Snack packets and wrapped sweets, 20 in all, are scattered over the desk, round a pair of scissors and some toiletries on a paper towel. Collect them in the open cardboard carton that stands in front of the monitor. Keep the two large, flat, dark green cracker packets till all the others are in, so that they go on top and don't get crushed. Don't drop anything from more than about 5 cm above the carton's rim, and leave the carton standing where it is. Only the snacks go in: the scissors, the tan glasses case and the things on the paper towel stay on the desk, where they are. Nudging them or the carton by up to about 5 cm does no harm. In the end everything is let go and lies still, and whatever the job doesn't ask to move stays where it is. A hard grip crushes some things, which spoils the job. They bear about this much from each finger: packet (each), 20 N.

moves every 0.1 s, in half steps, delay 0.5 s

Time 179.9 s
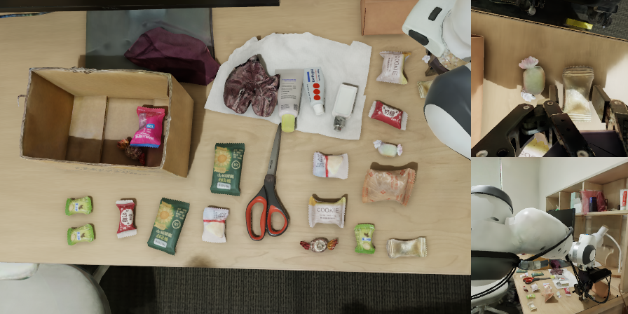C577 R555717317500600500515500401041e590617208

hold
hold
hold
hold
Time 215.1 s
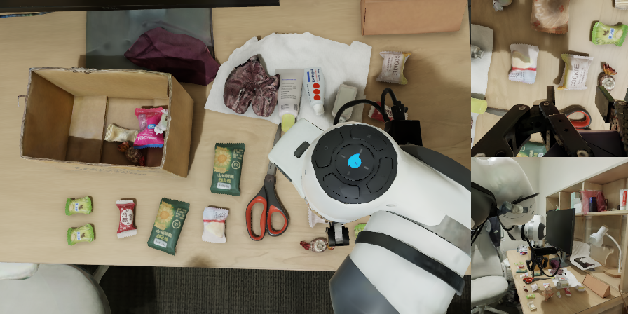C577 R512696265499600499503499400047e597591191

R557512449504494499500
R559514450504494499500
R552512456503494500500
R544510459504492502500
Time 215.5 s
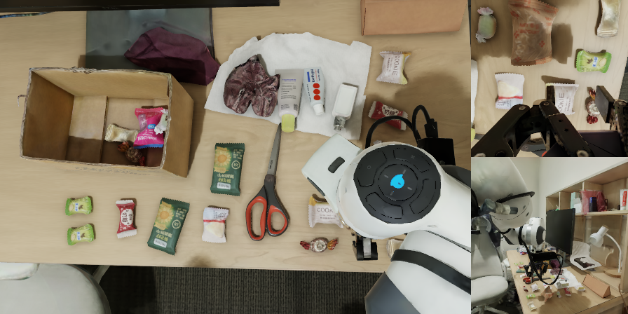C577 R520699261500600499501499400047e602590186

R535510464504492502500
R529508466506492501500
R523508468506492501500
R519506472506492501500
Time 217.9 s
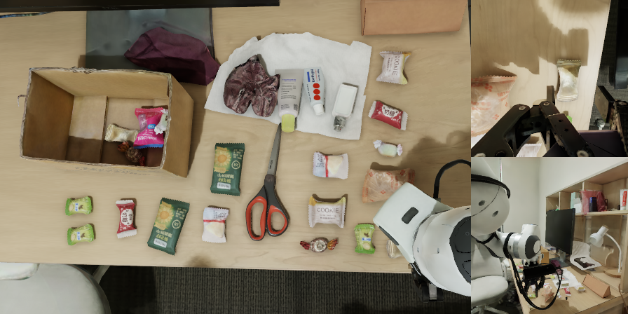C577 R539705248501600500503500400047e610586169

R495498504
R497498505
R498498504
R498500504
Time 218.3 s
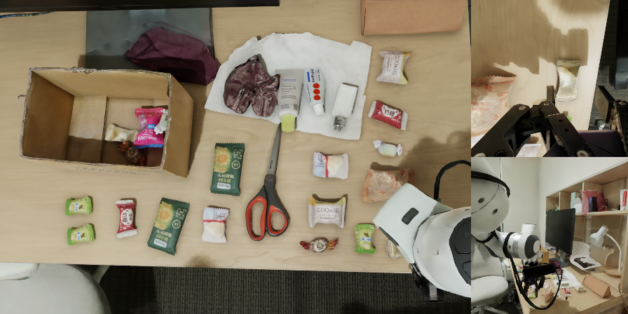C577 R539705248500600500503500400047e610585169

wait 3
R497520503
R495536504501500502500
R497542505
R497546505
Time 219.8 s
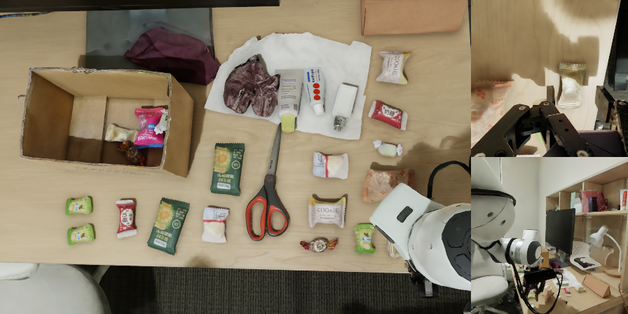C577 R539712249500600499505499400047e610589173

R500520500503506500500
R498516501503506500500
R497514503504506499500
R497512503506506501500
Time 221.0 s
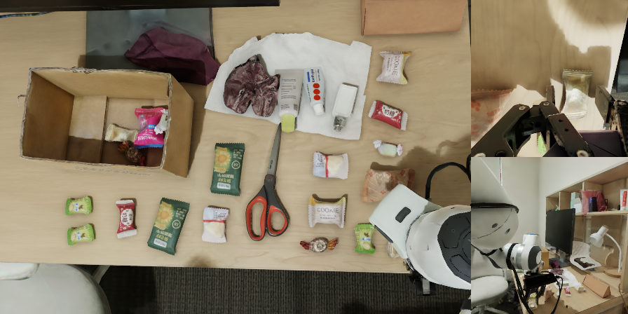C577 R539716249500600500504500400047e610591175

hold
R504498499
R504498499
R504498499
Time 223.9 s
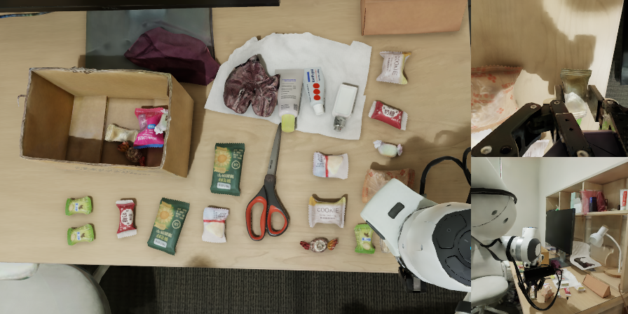C577 R532705251498600502502502400031e608587174

R435402540
R448416537500506500500
R459428535500506500500
R475446530
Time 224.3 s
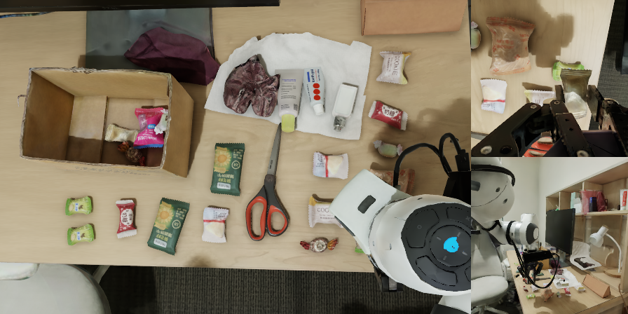C577 R521690254496600504505504400031e605583175

R484460525499506498500
R498474520497506500500
R507484515497506500500
R513490513496506498500
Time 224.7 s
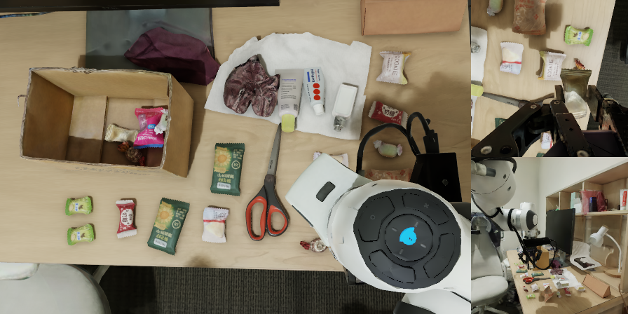C577 R509676258495600506506507400031e600580178

R514492512496506498500
R514492512496506498500
R514490512496506498500
R512492511497506500500
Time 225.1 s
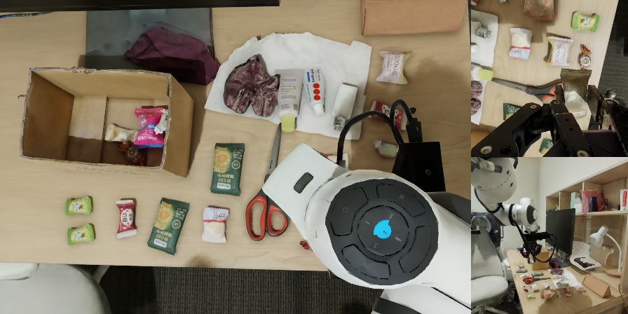C577 R506673259494600507506508400031e599579179

R505494506
hold
hold
R496502498
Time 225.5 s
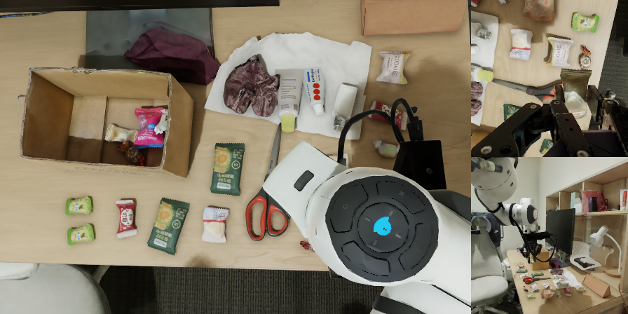C577 R507673260495600506505507400031e598579179

hold
hold
hold
hold
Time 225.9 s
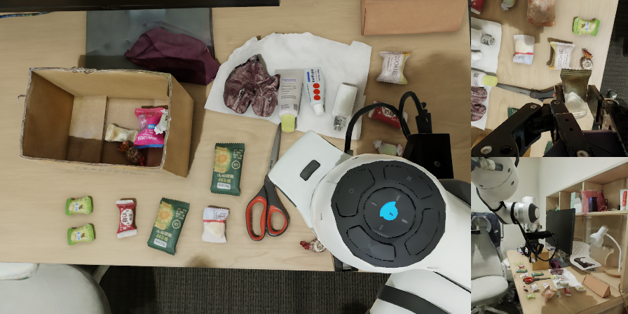C577 R508672261496600506503506400031e598579179

hold
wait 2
R498500504e498502504
R487496518e491504515
R469492538503500503500e479508532
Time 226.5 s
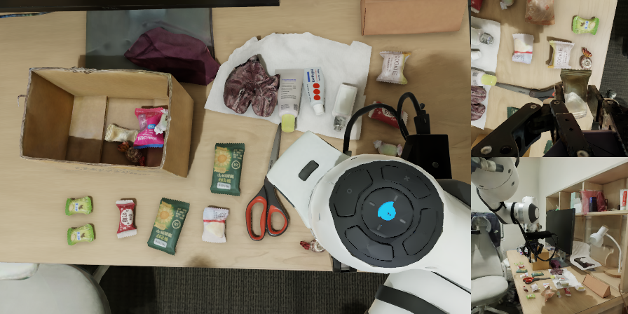C577 R507672261495600506503506400030e599580180

R445488560502500506500e466514553
R422488578502500509500e449522574
R400490593502502509500e431528589
R381492604500502510500e413534599
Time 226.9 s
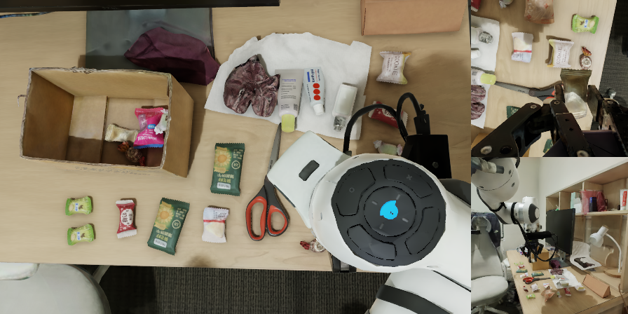C577 R507672261495600505503506400030e598581181

R365496609500502510500e394538604
R353500611502502509500e375542603
R341506605501504507500e359544596
R334510597502504506500e346546586
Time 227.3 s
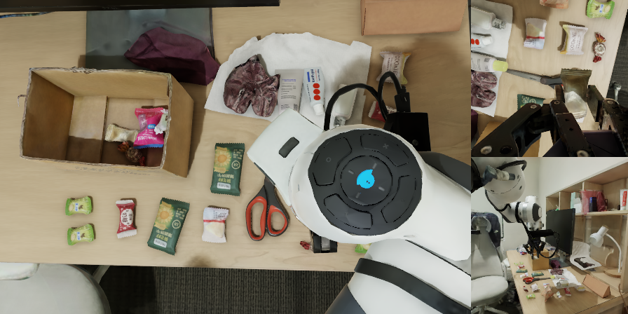C577 R498669270491599507503507400030e592583188

R330514588e334548572
R327516575504502502500e327548557
R330516563506502501500e325548541
R335514551507502499500e327548524
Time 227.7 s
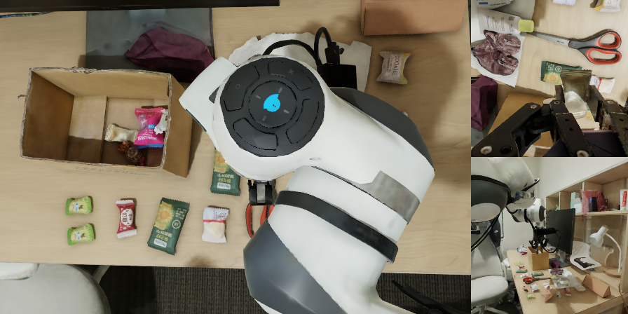C577 R476668284486599508502509400030e577588202

R346510539507502499500e335546509
R360506528509502498500e348542496
R378504521509502498500e365538488
R400502516507502497500e387534484
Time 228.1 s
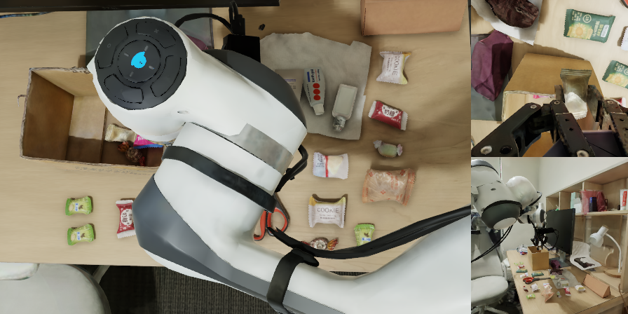C577 R449670294484598511501511401030e554594211

R426502513506502498500e411530485
R454504514e439524488
R483506517e467516494
R502510519
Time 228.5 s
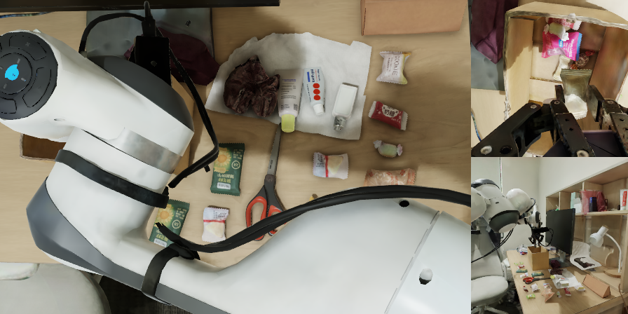C577 R425671295484597515502516401030e532599213

R511512517
R513512513
R510512510
R507510505
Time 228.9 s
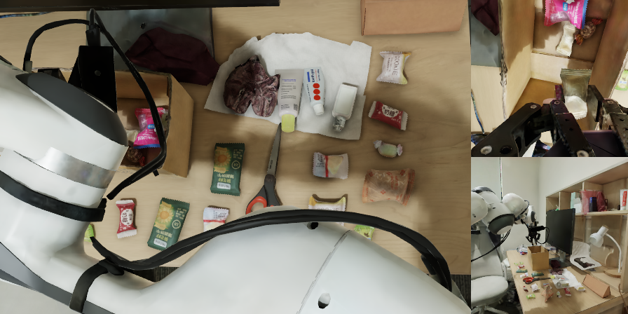C577 R413669295484597518502519402030e521602211

R503506503
hold
hold
hold
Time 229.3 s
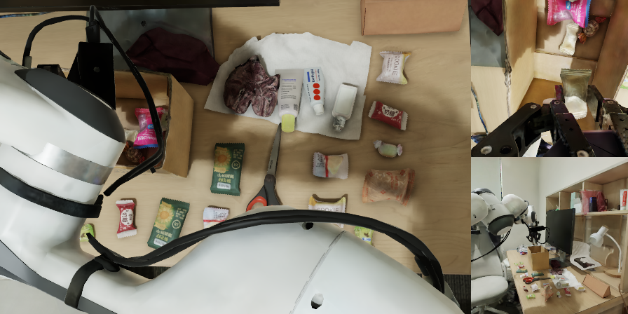C577 R414670297484597518500518402030e519603211

hold
hold
hold
hold
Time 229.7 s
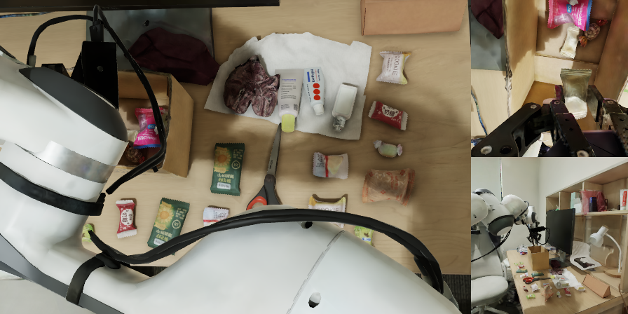C577 R414671297485597518500518402030e519603211

hold
R502500499500500500518
R502500499500500500518
R521500501500500500515
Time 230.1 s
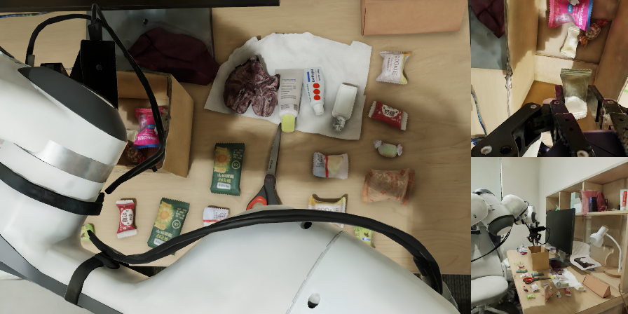C577 R414671297485597518501518402030e519603211

R541500503500500500506
R569502503499504498500
R592500500496506498500
R596494495497508500500
R601488491497508500500
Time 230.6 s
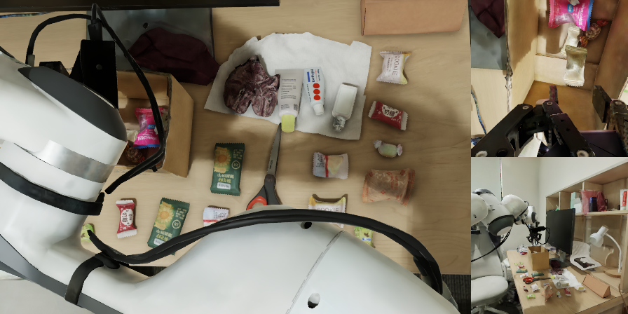C577 R415671297485597518501518402049e520603211

R600488487497510500500
R598490485497512500500
R570490482500510500500
R569492483500510500500
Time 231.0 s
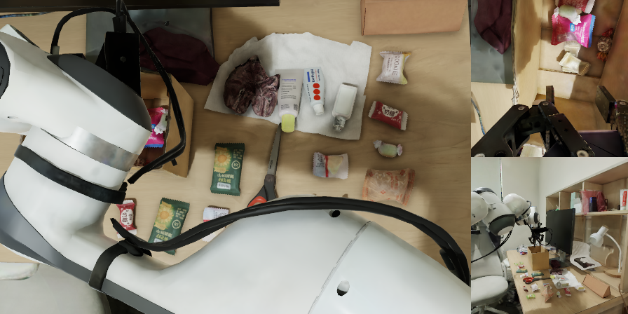C577 R425672300486598516498516401049e526602212

R573494482500512500500
R583496485500514500500
R566494486501512502500
R568500486500514500500
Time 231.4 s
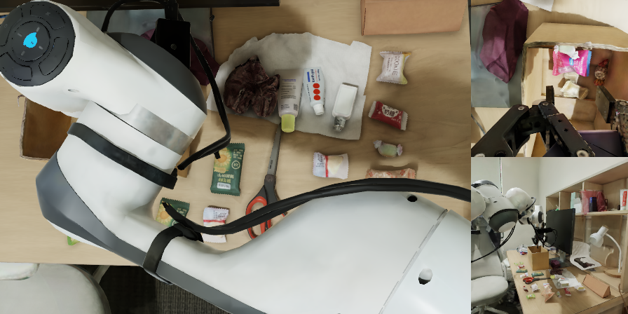C577 R440672302488598513495512401049e536597213

R571508486500514500500
R581514486502516499500
R560510485503512500500
R563512485502512499500
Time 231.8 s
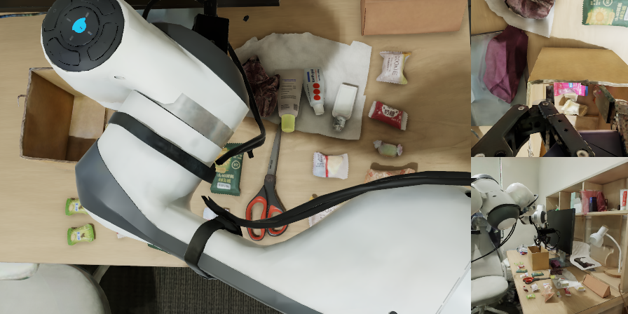C577 R452673302490599510491509401049e545594213

R567516484502514499500
R577518487502516499500
R560512488503514500500
R564514490502514499500
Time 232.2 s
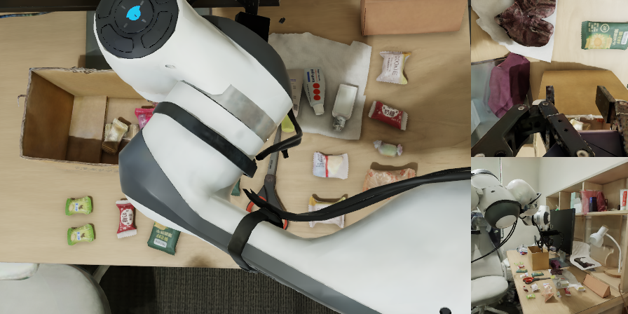C577 R462676303491599508487507401049e551593212

R568516489502514499500
R578522491502516496500
R559514491503512497500
R562516491503514497500
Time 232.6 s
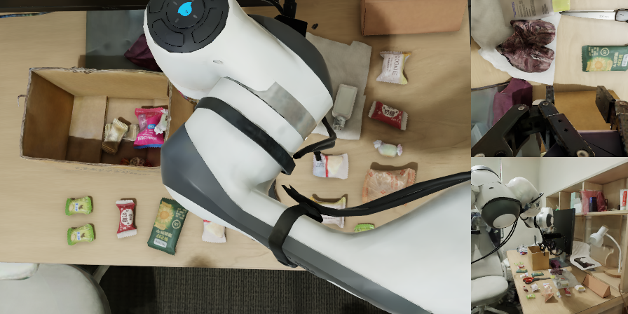C577 R472680303492600506482505402049e557593211

R566518493503514497500
R577522494503516497500
R559514494503512497500
R562516491503514497500
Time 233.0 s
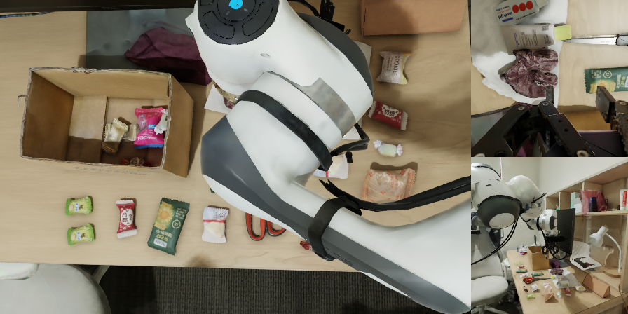C577 R483684303494600504477502403049e562593210

R565518491503514497500
R575522494503514497500
R556514493503512497500
R559516494503512497500
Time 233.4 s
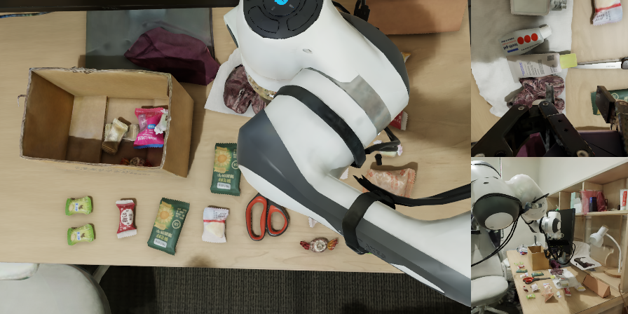C577 R494689304495600502473501404049e567593210

R562518494503512497500
R572524494503514497500
R553516493503510497500
R557518495504510499500
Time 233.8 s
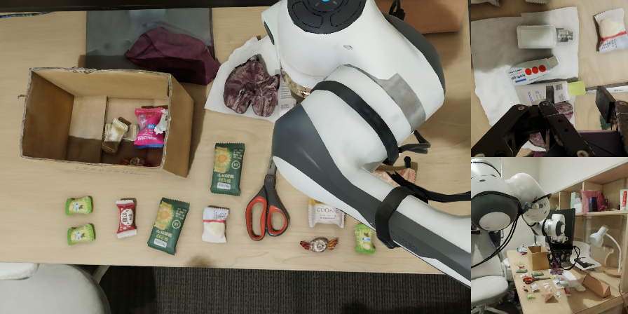C577 R505693305497600500468499405049e571594209

R556520496504508499500
R559522496504508499500
R549520497504506499500
R542516497
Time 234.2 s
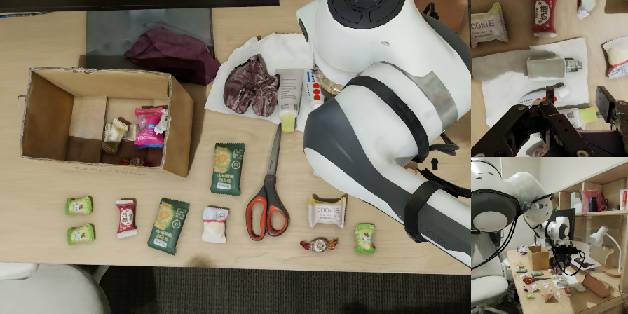C577 R515697305499600499463499407049e574594208

R532514498507500502500
R524512498507498502500
R519512498507496502500
R514510499507496502500
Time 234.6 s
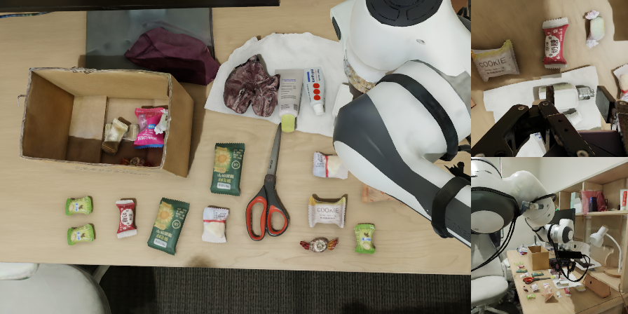C577 R526701305501600497458498409049e577594206

R506508498507496502500
R504506499507496502500
R504506499507496502500
R507508499507498502500
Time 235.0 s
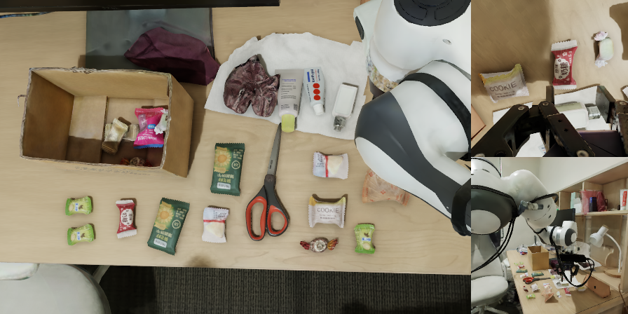C577 R531702305501600497457498410049e579595206

R508508501507498502500
R506506501507498502500
R498504501507496502500
R496502501508496504500
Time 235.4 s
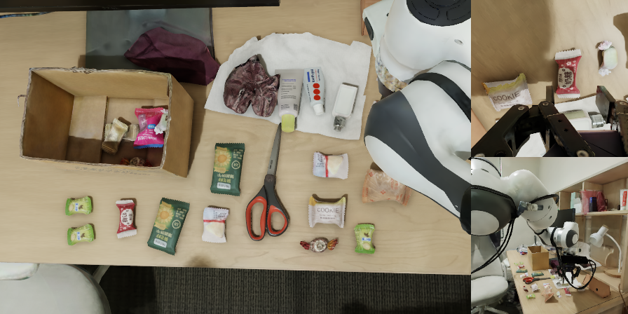C577 R534703305501600497457498410049e580595206

R491502502508496504500
R493502501508498501500
R492502499507498502500
R493500498506498501500
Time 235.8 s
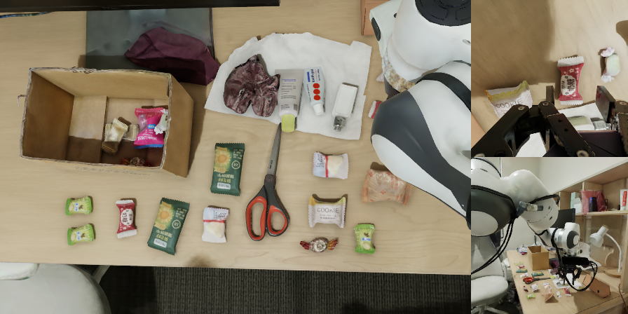C577 R536704305501600496457497410049e581595205

R496498495
R497496497
R499494498
R499492498
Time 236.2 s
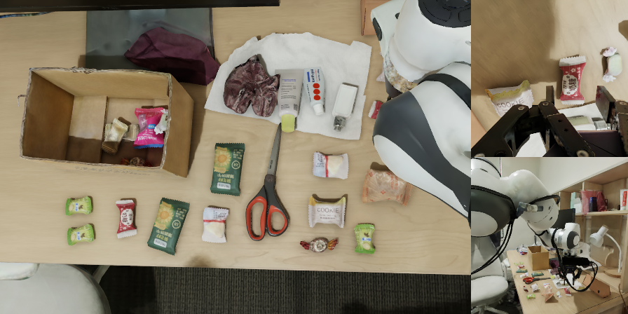C577 R535705306500600498458498409049e582595205

R500494500
R502496499
R503496497
R503498497
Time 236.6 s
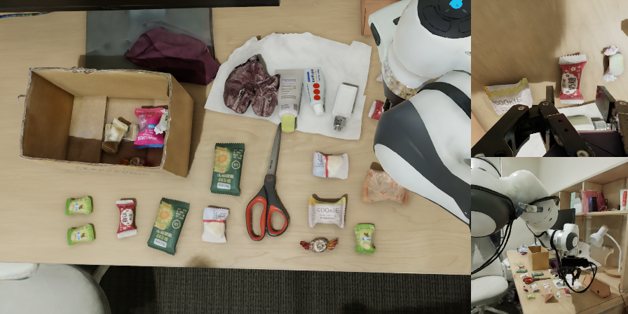C577 R535705305500600500459499409049e582595205

R503498497
R504498499
hold
hold
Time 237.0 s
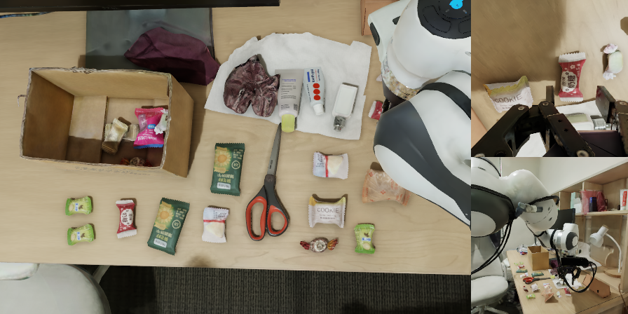C577 R534705306499600500459500409049e582595205

hold
hold
hold
R500522503502498499500
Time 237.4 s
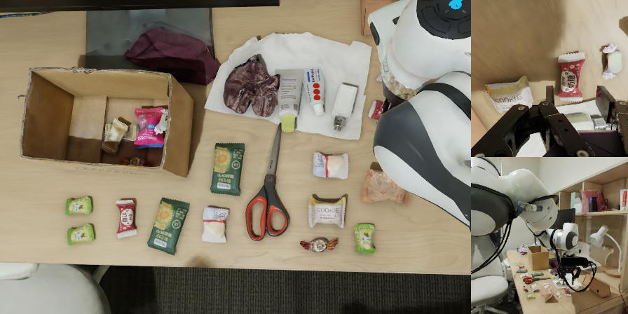C577 R534704305500600500458500409049e582595204

R498538507
R496542508
R490548513
R484548515
R483546517504500505500
R483542517502500506500
R484538518502500506500
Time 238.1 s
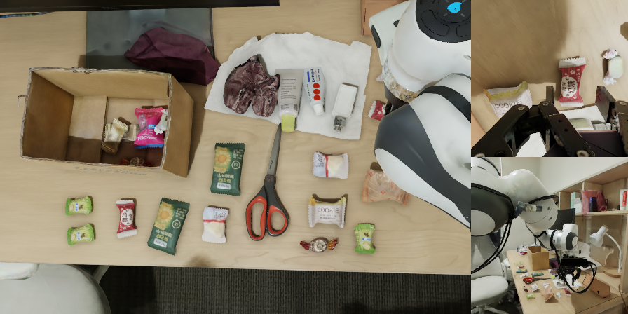C577 R536707305502600500459501409049e582596205

R484530518502500506500
R484528518504500505500
R484528518
R486528514501500504500
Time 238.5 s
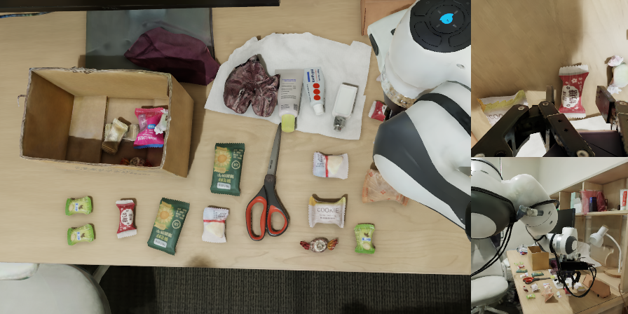C577 R536711304503600500459501409049e582597206

R488528510
R486524511
R486520514
R484518515
